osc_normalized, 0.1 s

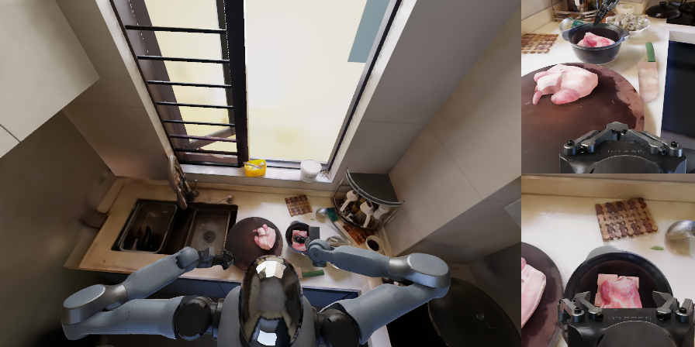R 436 -197 337, 57 5 -82, 9 -100 1, 87. L 286 130 310, 24 -75 -61, -95 -31 0, 0. Camera -56 25 1433, 64 4 -76, 8 -100 2

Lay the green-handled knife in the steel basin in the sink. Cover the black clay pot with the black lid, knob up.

[-0.001, -0.009, 0.000, 0.000, 0.000, 0.000, -0.66, 0.000, 0.000, 0.000, 0.000, 0.000, 0.000, 1.00]
